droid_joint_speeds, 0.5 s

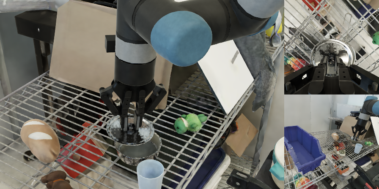R joints -205 -58 108 -143 -87 16, 596 -117 83, 7 3 -100, -65 -76 -7, 16. Camera 210 364 558, 50 -67 -55, -80 -60 0

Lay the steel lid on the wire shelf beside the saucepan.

[0.00, 0.00, 0.00, 0.00, 0.00, 0.00, 1.00]
